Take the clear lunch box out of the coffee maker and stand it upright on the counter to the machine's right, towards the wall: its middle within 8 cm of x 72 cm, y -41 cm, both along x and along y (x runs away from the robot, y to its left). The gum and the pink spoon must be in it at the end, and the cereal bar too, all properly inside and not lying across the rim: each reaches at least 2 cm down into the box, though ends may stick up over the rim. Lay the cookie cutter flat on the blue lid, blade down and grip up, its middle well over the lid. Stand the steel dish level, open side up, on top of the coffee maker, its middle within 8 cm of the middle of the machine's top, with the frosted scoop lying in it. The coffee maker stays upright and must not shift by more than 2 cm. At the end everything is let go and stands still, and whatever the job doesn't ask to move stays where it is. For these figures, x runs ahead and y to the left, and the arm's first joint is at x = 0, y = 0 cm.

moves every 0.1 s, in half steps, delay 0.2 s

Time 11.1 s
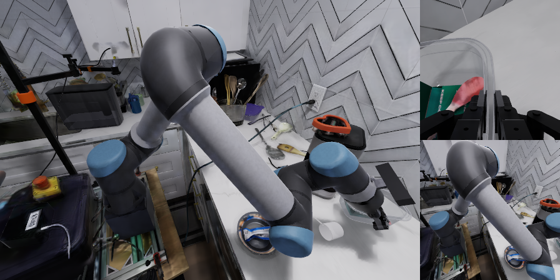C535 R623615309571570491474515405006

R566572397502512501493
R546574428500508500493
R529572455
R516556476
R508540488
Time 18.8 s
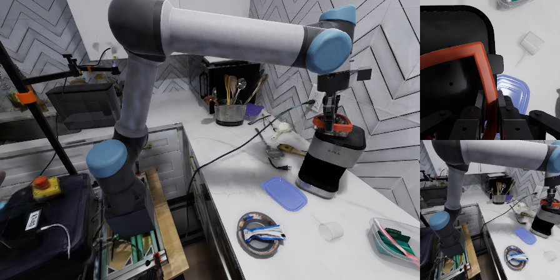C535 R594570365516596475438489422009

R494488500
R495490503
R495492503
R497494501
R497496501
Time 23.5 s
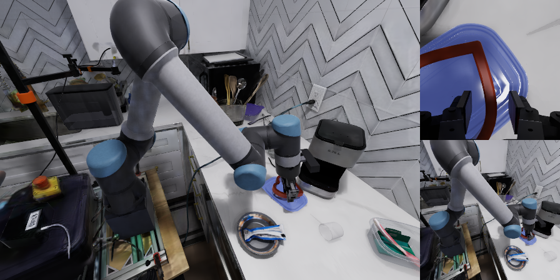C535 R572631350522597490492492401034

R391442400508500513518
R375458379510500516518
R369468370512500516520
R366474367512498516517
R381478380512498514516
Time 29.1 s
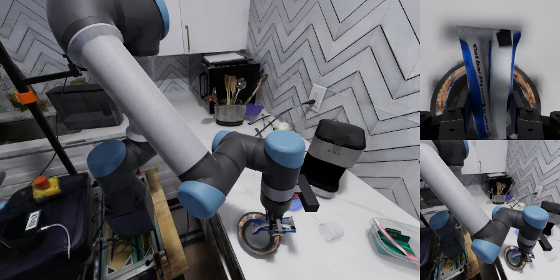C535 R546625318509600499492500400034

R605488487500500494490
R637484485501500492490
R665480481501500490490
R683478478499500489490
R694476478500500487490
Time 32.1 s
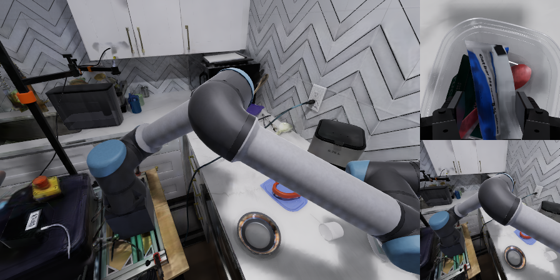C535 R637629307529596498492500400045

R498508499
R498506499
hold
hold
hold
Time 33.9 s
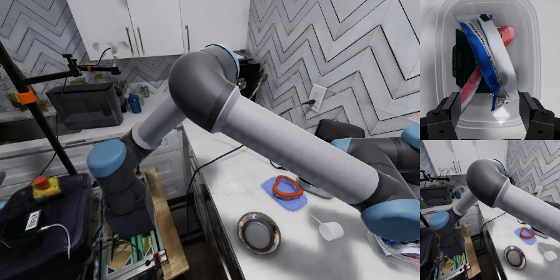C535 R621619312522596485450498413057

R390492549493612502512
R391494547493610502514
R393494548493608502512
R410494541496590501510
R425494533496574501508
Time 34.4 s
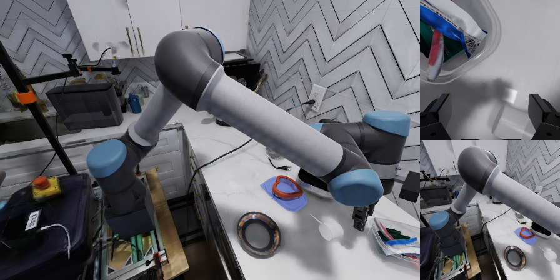C535 R606619317510596474414495450070

R448492524497548501500
R468492515498530499500
R482490509498516499500
R492490506500508500500
R497490503
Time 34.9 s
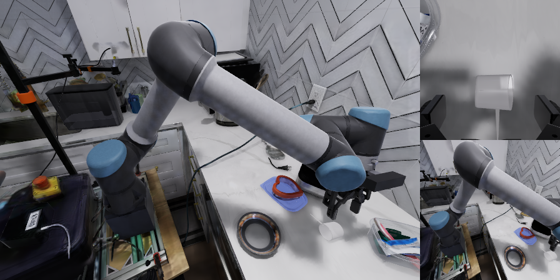C535 R597619321500596470403494479078

R497490503
R499490502
R501492503
R502494501
R502496501
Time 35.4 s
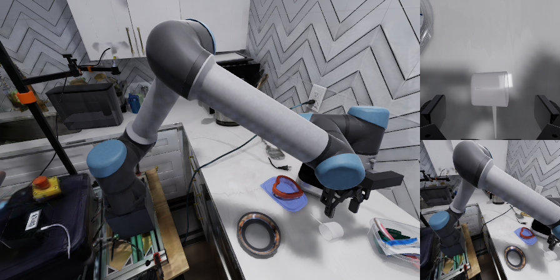C535 R596618321500596471402493480078

hold
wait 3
R500522494498498499500
R500542487
R500572479498496499494
R498596472500496500494
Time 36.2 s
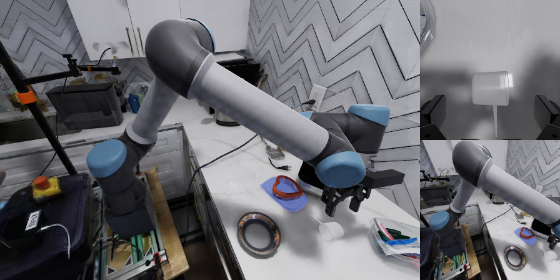C535 R597619321501595470402494479078

R498606468500498500494
R496608465
R497596470
R496584473
R496564480
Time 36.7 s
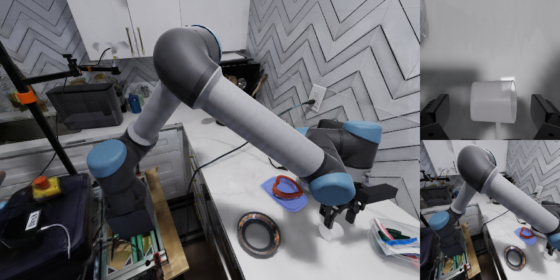C535 R597632317502595470403495478072

R495548484
R495532490499500502460
R496520492499500502460
R495514494499500502460
R495512496
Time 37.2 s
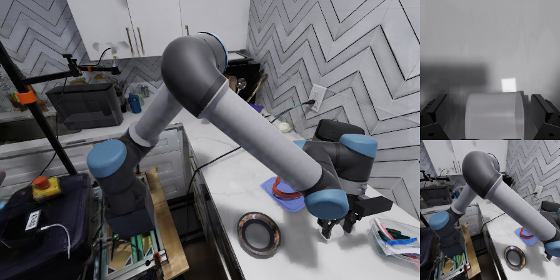C535 R597637316502595470403495477072

R495510496499500502460
R495512496499502502460
R490496497499502502460
R486480498501502503460
R480458498501500503460
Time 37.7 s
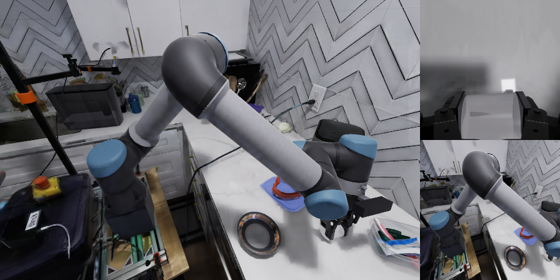C535 R597637316502595470403494477043

R473436498
R474432496
R476434497
R482452496
R486470498
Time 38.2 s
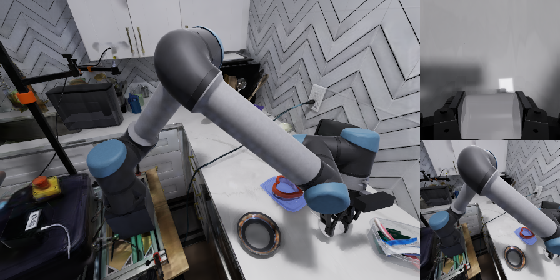C535 R594629316501595470403494477043

R490482497
R494492498
R495496496
R497498497
R497498497
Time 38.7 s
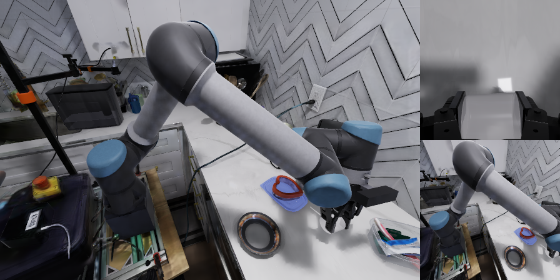C535 R593626316501595470403494477043

hold
hold
hold
hold
hold
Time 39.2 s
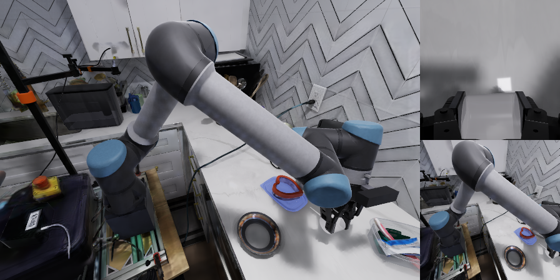C535 R593626315500595470403493477043

R487500502501490503490
R472500504505478506490
R444500505509456511490
R420500506514438517490
R399498508517420520490
R386498510517410524490
R377498509519404525490
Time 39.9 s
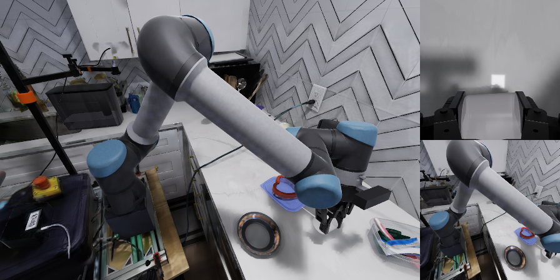C535 R583626316500597475412489454043

R375498511521400526490
R373498510521400526490
R371498511521398528490
R369498511521398528490
R369498511521398528490
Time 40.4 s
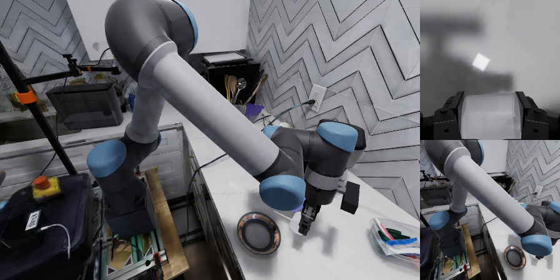C535 R564626318496599485448486416043

R371510511521400528490
R373522510521402528490
R405546508517426520490
R433568506512450514490
R461570502508470509490
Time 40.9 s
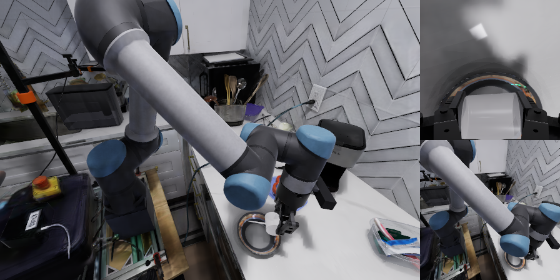C535 R546628320488599492496491400043

R481566500503486503490
R492550499501492503490
R498536499
R500524500500498500519
R500518500500500500519
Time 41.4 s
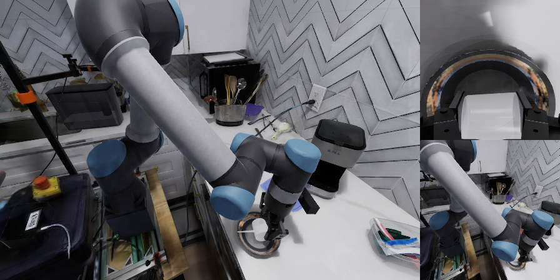C535 R542636320486599493506494400043

R500514500500500500519
R500510500500500500519
R502508501500500500518
R503508499
R503506499
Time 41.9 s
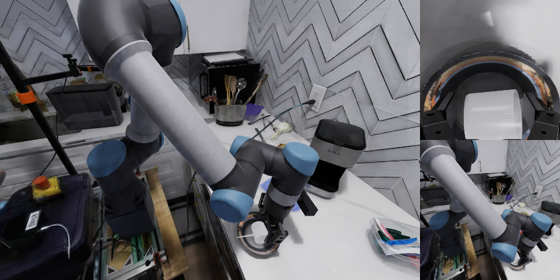C535 R542637320486599493506494400062

R503506499
R502504501
hold
hold
hold
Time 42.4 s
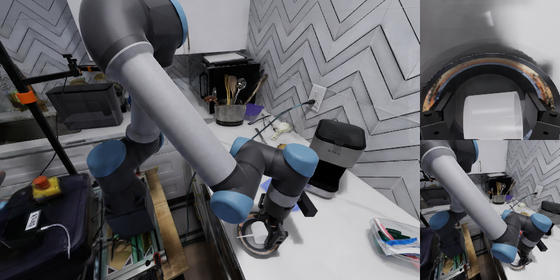C535 R542638320486599493506494400062

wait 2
R502480501
R506462502
R508432507
R511408512496500499500
R502410540475498494490
R491420567453498489490
R479444592432496483480
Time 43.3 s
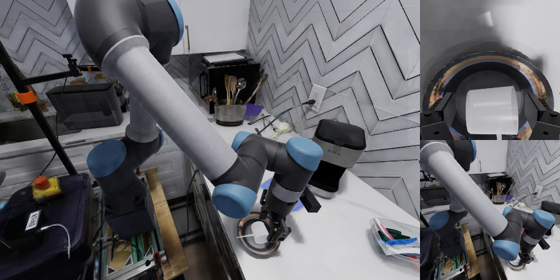C535 R543631321487599492506493400062

R470464608417496478480
R466478613411496476478
R464486614411496476481
R469488597425496478484
R475492580438496483488
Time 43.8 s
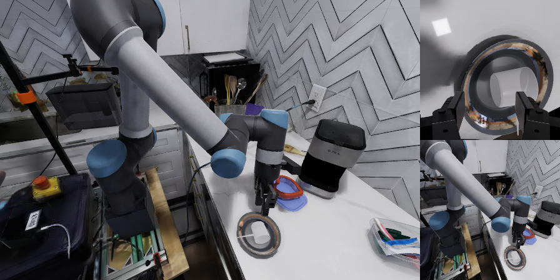C535 R540625335495589455506455411042

R481494553460498487493
R488498532475498492500
R493498517487500496500
R495500509492500498500
R496500505
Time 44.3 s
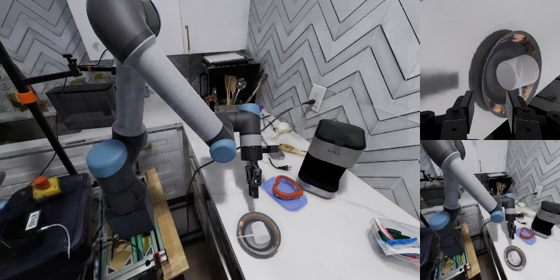C535 R537624344502575434502434425030

hold
hold
hold
hold
hold
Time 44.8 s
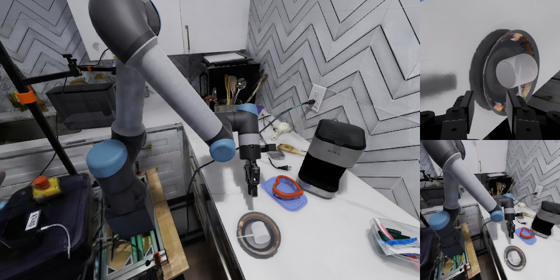C535 R537624345502574433502433426029

hold
R501514490
R502528482
R501550469502498501494
R501568456501500503494
R501570452501500503494
R501568450
R502558454
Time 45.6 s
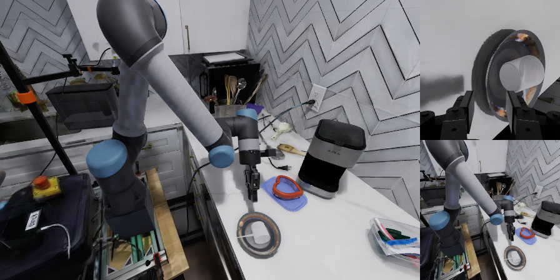C535 R537630341502574433503433426026

R500548460
R501534469
R501524477
R500512487500500500476
R500506494500500500476
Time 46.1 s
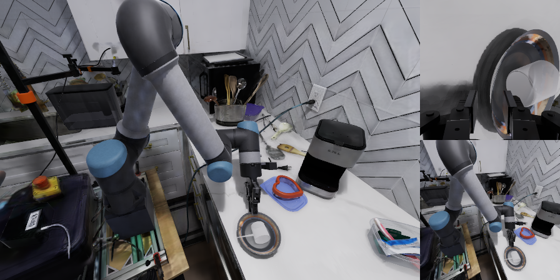C535 R537637335502574433503433426024

R499502496500500500476
hold
R499500497500500500486
hold
R504484501
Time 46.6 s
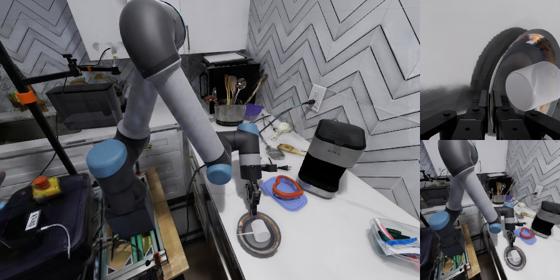C535 R537638335502574433503433426004

R507468504
R512446508
R517428512
R519426512
R519428512
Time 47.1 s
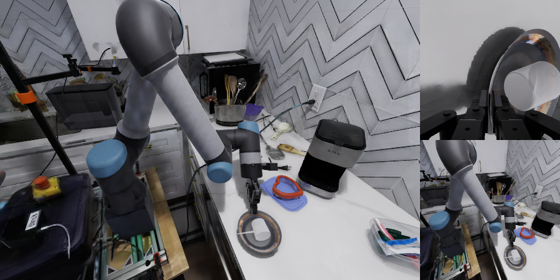C535 R538634335502574433503433426004

R516446509
R510462507
R507476504
R505484504
R505490504
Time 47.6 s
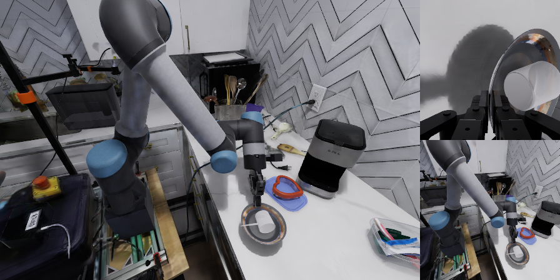C535 R540627337502574433504433426004

R504492501
R504492501
R502494501
R502496501
hold
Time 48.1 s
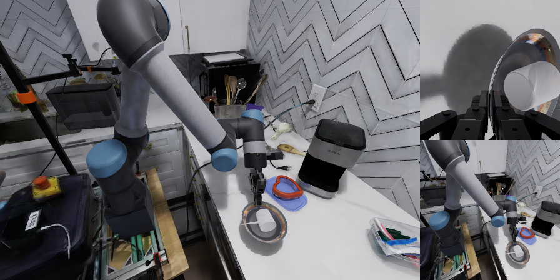C535 R540626337502574433503433426004

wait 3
R506492506
R513480511
R530454524
R545430537
R561402551503500499496
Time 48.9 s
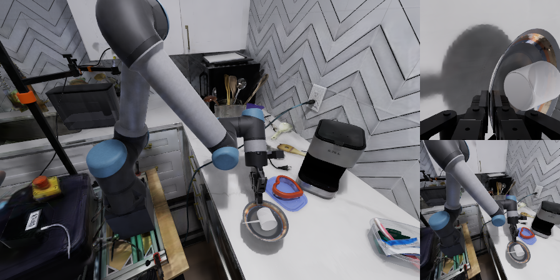C535 R542623338502574433503433426004

R575384562
R583370568
R586364571
R588360574
R589358576
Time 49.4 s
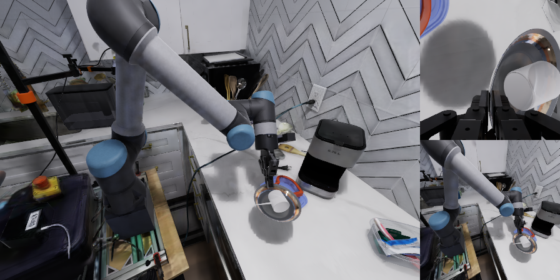C535 R553606347502575434503434425004

R589358576
R589358576
R593366578
R597370579
R604380583502500501496
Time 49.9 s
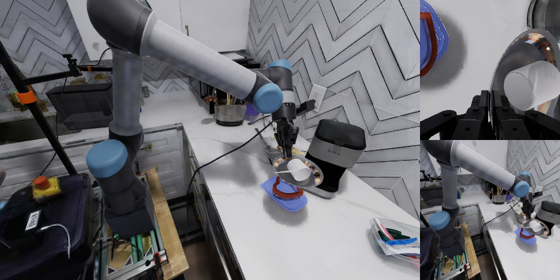C535 R567584358503575434503434425004

R611390586
R620406591
R628420593
R637444596502500501496
R643464598
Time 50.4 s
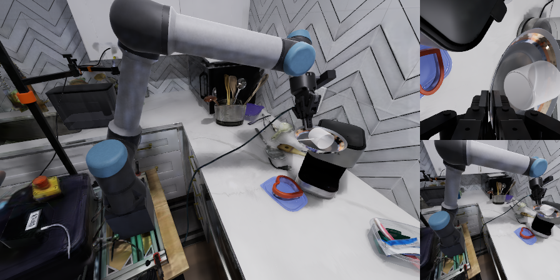C535 R584567371503575434502434425004

R647484599
R649498598
R626524584
R602544568
R567560546
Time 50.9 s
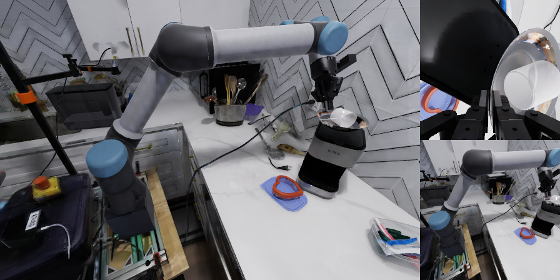C535 R606563385503575435502434425003

R540568527
R520556515
R510544507
R507532504502500501518
R503526503502500501518
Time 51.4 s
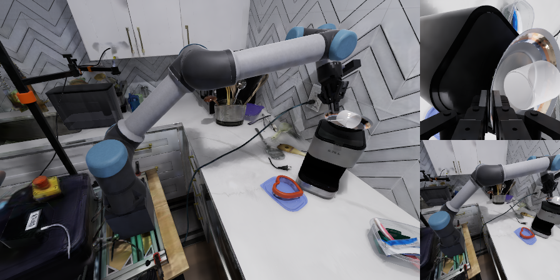C535 R612570389503576435502434425003

R503520503502500501518
R502518501502500501518
R502514501502500501511
R502510501
R502508501
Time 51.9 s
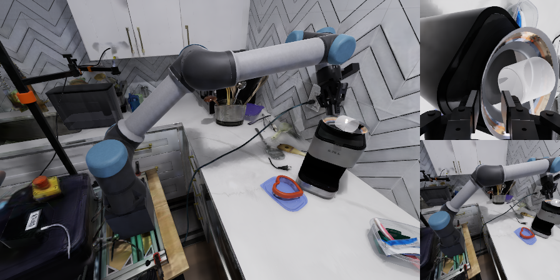C535 R613572390503576435502435424021

R503504499
hold
hold
hold
hold
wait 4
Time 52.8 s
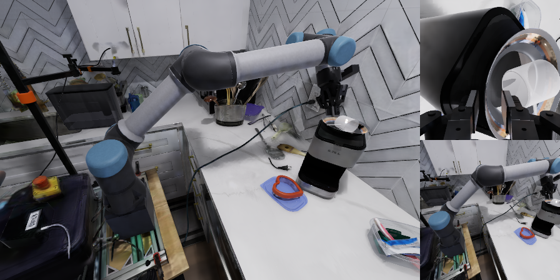C535 R613573390503576436502435424022

R498482514
R497466529
R488444544500500500513
R480424557500500500513
R462408559500500500540
R446394556500500500540
R443404547500500500540
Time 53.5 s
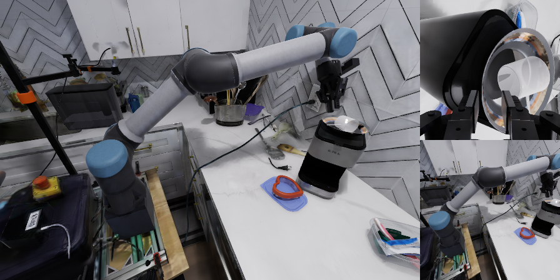C535 R611564395503576435502435424032

R446414539500500500540
R459440529500500500540
R472458521500500500525
R483472514500500500518
R489484509500498500512
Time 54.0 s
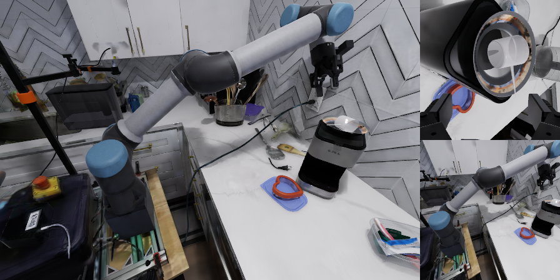C535 R605554400503576435502435424073

R493492508
R496496507
R496496505
R499494504
R499494502
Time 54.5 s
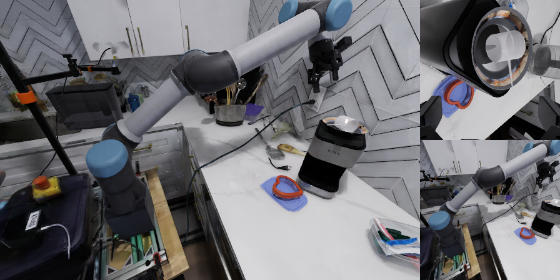C535 R604552401503576435503435424085

R500496500
hold
hold
hold
hold
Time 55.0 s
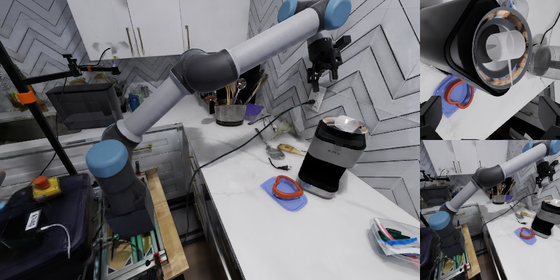C535 R604552401503576435503435424085

hold
hold
hold
hold
hold
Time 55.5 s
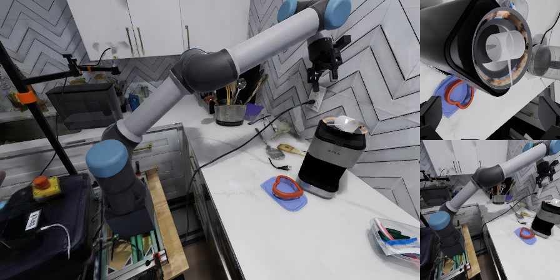C535 R604551401503576435503435424085

hold
hold
hold
hold
hold
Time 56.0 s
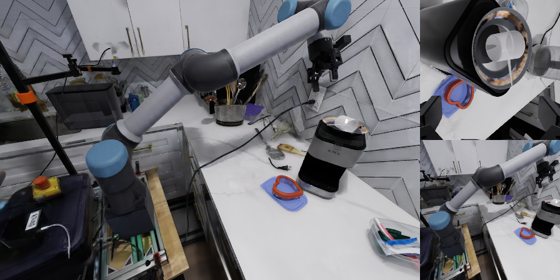C535 R604551401503576435503435424085

hold
